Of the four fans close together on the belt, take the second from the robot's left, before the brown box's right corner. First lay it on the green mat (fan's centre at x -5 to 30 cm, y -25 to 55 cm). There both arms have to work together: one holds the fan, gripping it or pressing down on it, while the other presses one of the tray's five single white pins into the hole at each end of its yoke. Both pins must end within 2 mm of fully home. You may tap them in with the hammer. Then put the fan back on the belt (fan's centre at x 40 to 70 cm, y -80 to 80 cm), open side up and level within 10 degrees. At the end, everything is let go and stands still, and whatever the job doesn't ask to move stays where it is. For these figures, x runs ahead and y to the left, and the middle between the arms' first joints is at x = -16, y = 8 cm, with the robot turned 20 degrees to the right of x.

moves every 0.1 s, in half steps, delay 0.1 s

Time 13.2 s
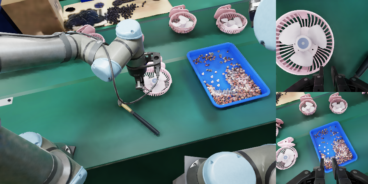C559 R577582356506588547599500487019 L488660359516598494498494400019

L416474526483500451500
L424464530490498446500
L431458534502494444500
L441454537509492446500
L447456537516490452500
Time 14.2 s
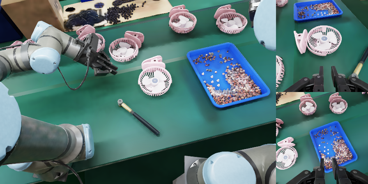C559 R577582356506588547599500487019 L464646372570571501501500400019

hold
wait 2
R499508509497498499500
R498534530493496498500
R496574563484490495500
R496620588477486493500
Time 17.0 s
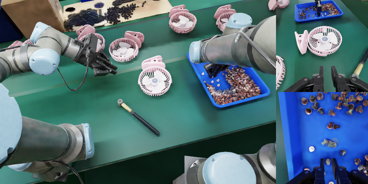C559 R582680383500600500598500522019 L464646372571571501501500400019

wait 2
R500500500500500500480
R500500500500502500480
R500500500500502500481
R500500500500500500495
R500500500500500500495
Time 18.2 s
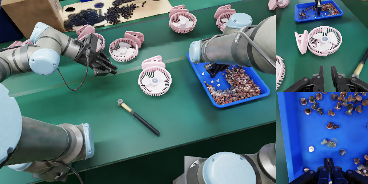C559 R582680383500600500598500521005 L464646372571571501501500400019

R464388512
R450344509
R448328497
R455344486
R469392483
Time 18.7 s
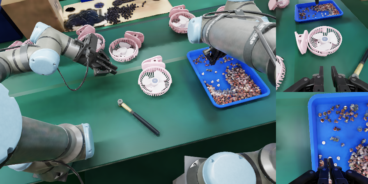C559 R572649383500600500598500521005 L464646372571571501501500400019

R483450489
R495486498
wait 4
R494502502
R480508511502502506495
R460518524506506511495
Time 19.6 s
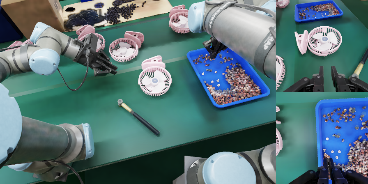C559 R570643382500600500598500521005 L464646372571571501501500400019

R437528538510510518495
R416534545512512521495
R399538551512514528495
R383538553511514532495
R369538551511514539495
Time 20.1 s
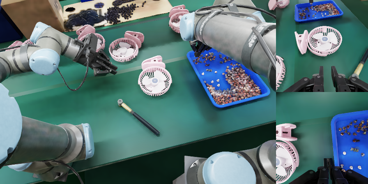C559 R551650393482598510598517513005 L464646372571571501501500400019

R357534545510514541495
R349530534509514545495
R345522521505512547495
R346514506502508550495
R349506492498504549495
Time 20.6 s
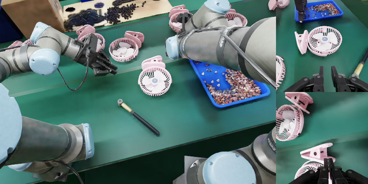C559 R517655400450584519587550505005 L464646372571571501501500400019

R356500475496500550495
R366494459493498549495
R378488444490494546495
R391486436489492542495
R406484428488490538495
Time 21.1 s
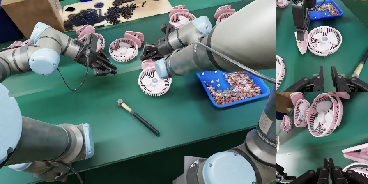C559 R487653392422561514562578504005 L464646372571571501501500400019

R422484425488488534495
R436482424489488529495
R451484430489488525495
R465488440490490520495
R476492453493490515495
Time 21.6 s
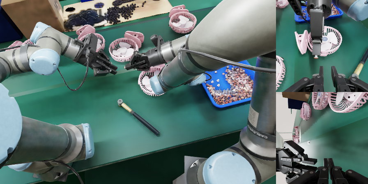C559 R473649376409542502542591501005 L464646372571571501501500400019

R486496471496494508495
R493500485
R499502496
hold
hold
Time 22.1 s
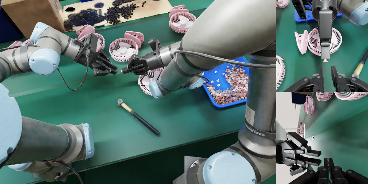C559 R471649372408539499539592501005 L464646372571571501501500400019

hold
L510512503
L530530507
L540538505501502502500
L528524503
L508508499
hold
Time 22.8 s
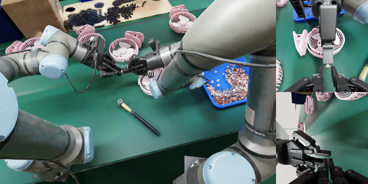C559 R471649372408539499539592501005 L469651373570571501501501400019

hold
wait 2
L500500500500500500480
L500500500500500500480
L500500500500500500480
L500500500500500500490
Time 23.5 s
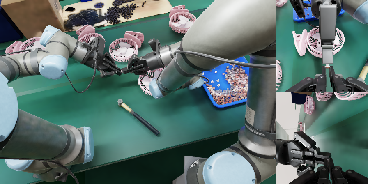C559 R471649372408539499539592501005 L469651373570571501501501400010

L500500500500500500490
L500500500500500500490
R500498500498500501515
R500498500498500501515
R506488500500500500515
R513480500
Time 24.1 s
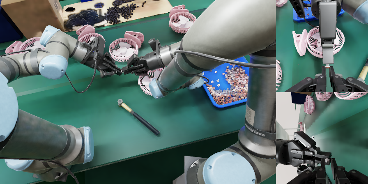C559 R472648372408539499539592500020 L469651373570571501501501400010

R519472500
R519474500
R515480501
R508490499
hold
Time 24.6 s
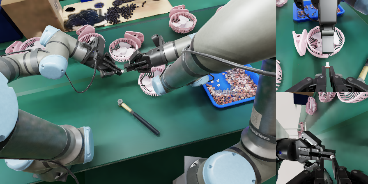C559 R475643372408539499539592501020 L469651373570571501501501400010

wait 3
R501502502
R503506509498502494500
R507514521499506485500
R513522533499510477500
R521530537501510472500
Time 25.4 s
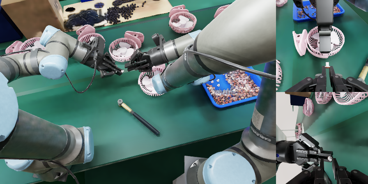C559 R476645375411546502546589499020 L469651373570571501501501400010

R530534538499510466500
R543538534500510458500
R556538527501510453500
R570538519500506449500
R581534508499502448500
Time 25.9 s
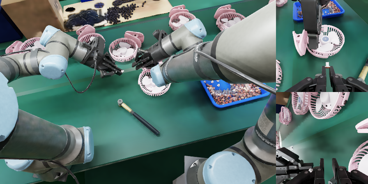C559 R487654382431572508572569494020 L469651373570571501501501400010

R592526498498500446500
R601518487498496446500
R607510478497494448500
R607502472496492451500
R602494470497490454500
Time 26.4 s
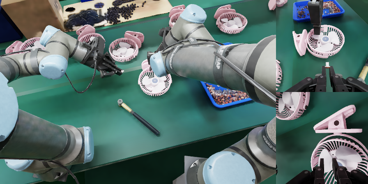C559 R510659379466594504594534495020 L469651373570571501501501400010

R592488471497490459500
R578486474497490467500
R558488478496492476500
R535490486497494486500
R515494495500498494500
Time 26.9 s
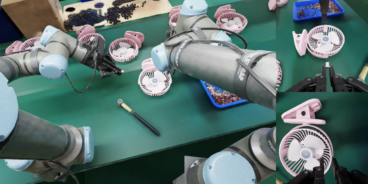C559 R526656373490599499599510501020 L469651373570571501501501400010

R504498501
hold
hold
hold
R498526501
R493574498500502500500
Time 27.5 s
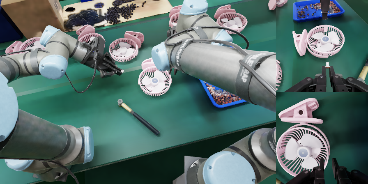C559 R527657373490600500600510501020 L469651373570571501501501400010

R494594494500504500500
R496564495
R499520498
hold
hold
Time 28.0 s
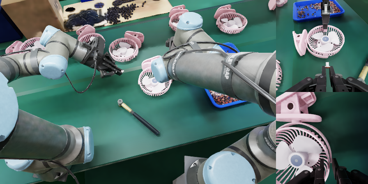C559 R526668372490600501600510499020 L469651373570571501501501400010

hold
R500500500499500498480
R500500500499500498480
R500500500500500500481
R498500501498500501495
R498500501498500501494
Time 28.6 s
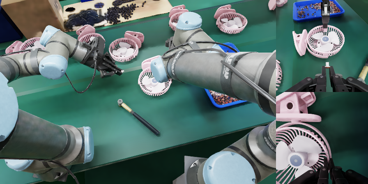C559 R526668372490600500600510499006 L469651373570571501501501400010

R500500500500500500494
L504510499499502504490
L515532493496504518490
L530560490496506537490
L542576492498504549490
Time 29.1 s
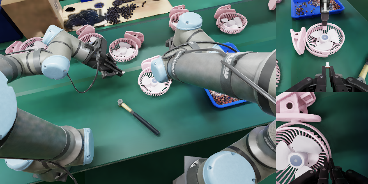C559 R526669372490600500600510499006 L471656372563578499499499400010

L549576500505502551490
L546560505508498544490
L535538505510496528490
L516518503504498511490
L504506501
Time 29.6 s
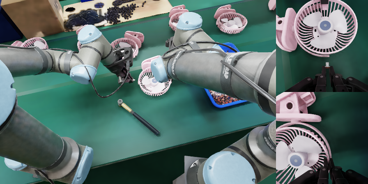C559 R526669372490600500600510499006 L479668373538593503499504400010

hold
hold
hold
L501512502
L501534504498498501490
L501544504
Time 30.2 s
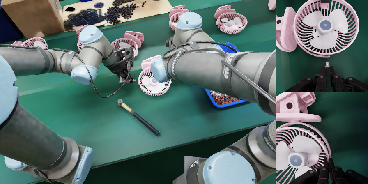C559 R526668372490600500600510499006 L479670373538593503499503400010

L502532499
L499512498
L499502498
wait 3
L506500500
L519500500
L525500500
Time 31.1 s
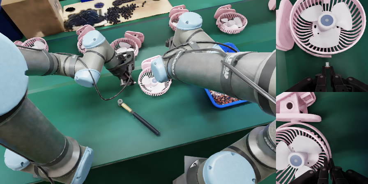C559 R526668372490600500600510499006 L481674373538593502500502400010

L517500501
L506500500
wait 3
L504500501
L508500499
L511500501
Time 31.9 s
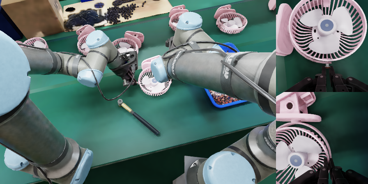C559 R526668372490600500600510499006 L483674373537593502500502400010

L508498499
hold
hold
hold
hold
L500500500500500500514
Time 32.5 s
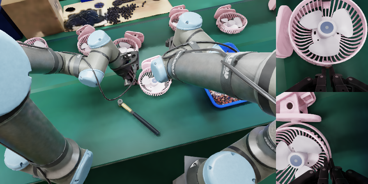C559 R526668372490600500600510499006 L484674373537593502500502400010

L498500501500500500509
L490490501500500500509
L483482499
L477474501
L481480500
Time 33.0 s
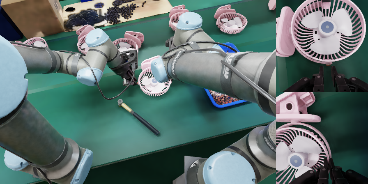C559 R526668372490600500600510499006 L482671373537593502500502400019

L487488500
L494496500
hold
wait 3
R500496500 L495492498499498496500
R500494500 L490484495499496492500
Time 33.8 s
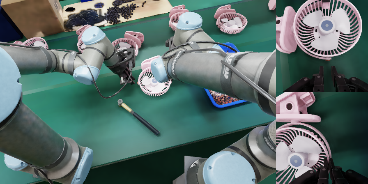C559 R526668372490600500600510499006 L480669373538593502500502400019

R501492489500518500494 L487478492501494489500
R499494477500534500494 L484480491501496489500
R496496470500548500494 L485480493501496489500
R493500468498546501494 L485480493501496489500
R492502471498546501494 L487478492501494489500
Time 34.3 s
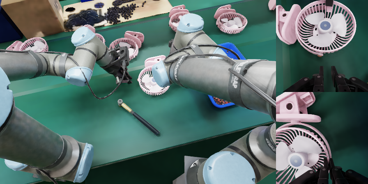C559 R525667368491600503596510475006 L477665371546589504504502400019

R492502469500546500494 L484478491501494489500
R488500472500546500494 L485478493501496489500
R486500471500546500494 L485480493501496491500
R483502474500546500494 L487480492501496491500
R483502474499546498494 L484480491501494489500
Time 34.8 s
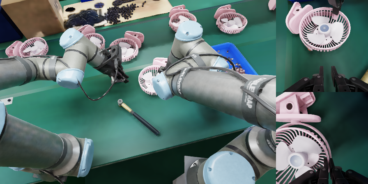C559 R522667362492600506581510442006 L474660369552585506508502400019

R482502477499546498494 L485480493501496489500
R480500477500546500494 L485478493501496489500
R478502478500548500494 L487478492501496489500
R476500481500548500494 L485478493501494489500
R475502483500546500494 L485480493501494489500
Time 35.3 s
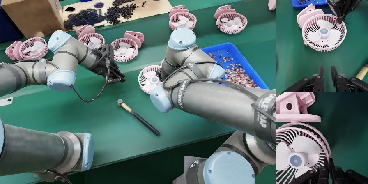C559 R517667357495600508554510417006 L470655367559580508512502401019

R475502483500546500494 L485480493501496489500
R474502486500546500494 L486480490501496489500
R473502488500546500494 L485480493501496489500
R471502491500546500494 L485480493501494489500
R472502493498546501494 L485478493501496489500
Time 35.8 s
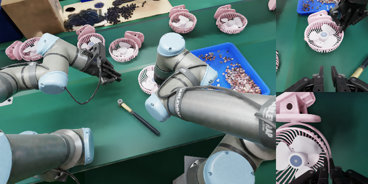C559 R511667354498599510521510403006 L467650366565575511515501401019

R471502495497548499494 L486478490501496489500
R472502497499546498494 L485478493501496489500
R470502500499546498494 L490488495500496494500
R471502501500546500494 L496494499
R470502506500546500494
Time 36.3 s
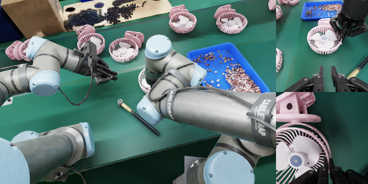C559 R504667354502600509481510402006 L465647364570571513518500402019

R470502506500546500494
R472502510500546500494
R474502511500548500494
R475502513499546498494
R475502515499546498494
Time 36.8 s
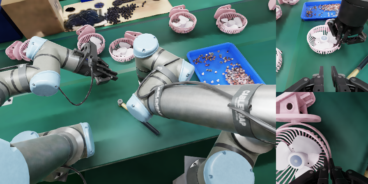C559 R498667356504600509450510414006 L465646364569571513518500402019

R476502517499546498494
R479502518500546500494
R485502511500530500494
R489502510498526501494
R489504512497526499494
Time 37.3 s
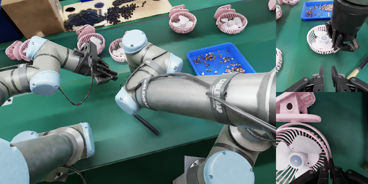C559 R494667359507600507428510432006 L465647364569571513518500402019

R488502515497530499494
R490504514499528498494
R494502513500526500494
R494504513500526500494
R495502510500522500494
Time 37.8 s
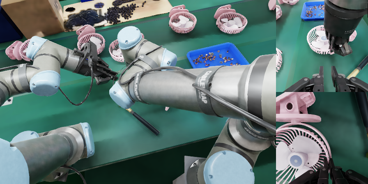C559 R491667363508600505414509449006 L465647364569571513518500402019

R495504510500520500494
R497504510500518500494
R497506510499516498494
R496504508499514498494
R496504508499514498494
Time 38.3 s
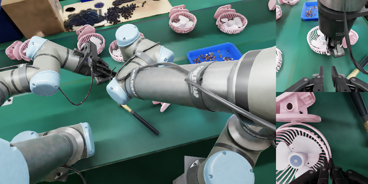C559 R490667365509600504408510462006 L465647364569571513518500402019

R498504507500512500494
R499504504500510500494
R499504504498508501494
R499504504498508501494
R499504504497510499494
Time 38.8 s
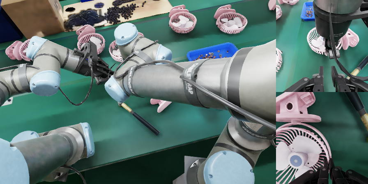C559 R489667366509600503405509469006 L465647364569571513518500402019

R501504504499510498494
R499504504499508498494
R499504504500508500494
R499504504500508500494
R499504504500510500494
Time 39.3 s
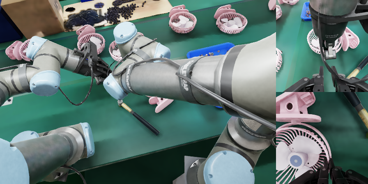C559 R489668367509600502403509476006 L465647364569571513518500402019

R499504504500508500494
R499502504500508500494
R499504504499508498494
R499504504499506498494
R501504502
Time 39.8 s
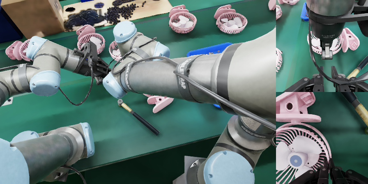C559 R489668369510600502402510482006 L465647364569571513518500402019

hold
hold
hold
R502502499500500500514
R502500499500500500514
R502488499500500500514
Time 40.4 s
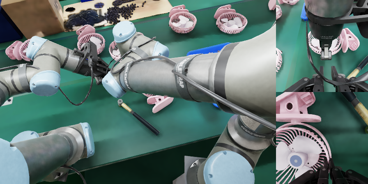C559 R489668369510600502402510482015 L465647364569571513518500402019

R500476500
R498466501
R498464501
R500464500
R500464500
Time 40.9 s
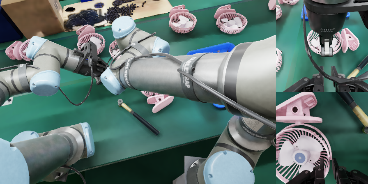C559 R489662368510599502402510482020 L465647364569571513518500402019

R498466501
R498464501
R498464501
R500464500
R498476501496454499500
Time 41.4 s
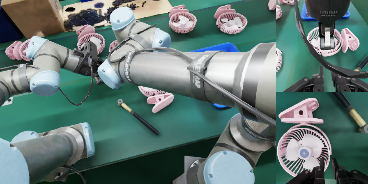C559 R489655368510599502402510482020 L465647364569571513518500402019

R498488501491406499500
R498498501487370498500
R500498500487372500500
R500500500487372498500
R499500498487372498500
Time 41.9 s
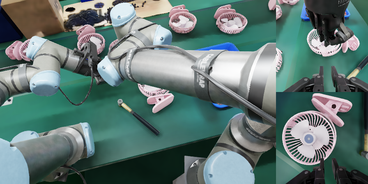C559 R489654369510600502451506413020 L465647364569571513518500402019

R499500498489372498500
R499498498487372498500
R500498500492418501500
R500498500496464501500
hold
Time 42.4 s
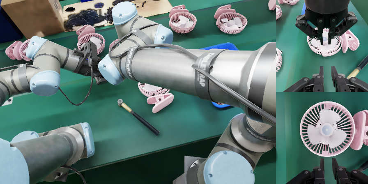C559 R489653369509600502525499403020 L465647364569571513518500402019

hold
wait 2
R506502504
R525506519
R557514538498498501500
R592524553496496501500
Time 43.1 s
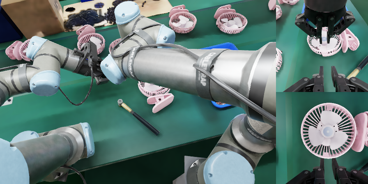C559 R493654372509600502525500403020 L465647364569571513518500402019

R621532563495492504500
R643538566496492506500
R662540561496492506500
R676542552498492505500
R683542541498490505500
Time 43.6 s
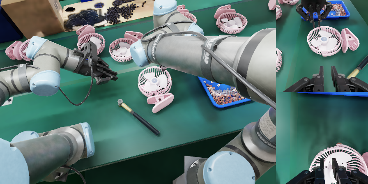C559 R526662385505600499531498405020 L465647364569571513518500402019

R683542529498490507500
R675538517500492506500
R658534503500494506500
R634530497501494504500
R601524493
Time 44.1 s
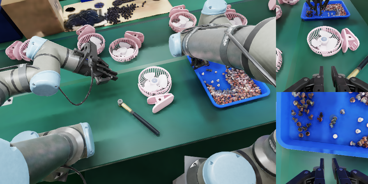C559 R563670389501600500537499407020 L465647364569571513518500402019

R563516493
R526508495
R508504497
hold
hold
